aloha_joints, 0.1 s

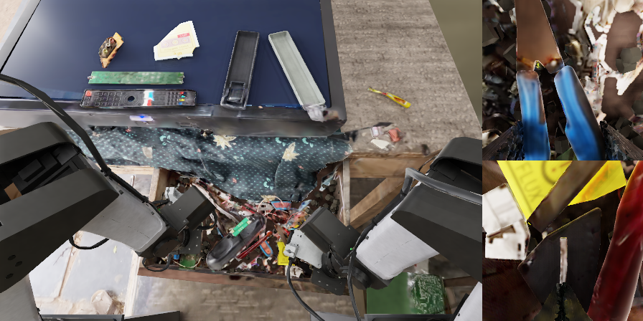R joints 45 115 19 12 -5 -20, 130 -167 -137, 3 12 -99, 91 -42 -2, 3. L joints -45 120 34 3 -7 -43, 194 138 -138, 17 0 -99, -4 -100 -1, 49. Camera 59 -2 550, 44 1 -90, 0 -100 -1
[-0.792, 2.102, 0.600, 0.055, -0.130, -0.756, 0.52, 0.788, 2.007, 0.336, 0.218, -0.081, -0.349, 0.03]

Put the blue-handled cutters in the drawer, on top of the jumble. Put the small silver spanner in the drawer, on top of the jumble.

[-0.784, 2.098, 0.594, 0.083, -0.154, -0.744, 0.15, 0.802, 2.005, 0.332, 0.253, -0.073, -0.327, 0.00]
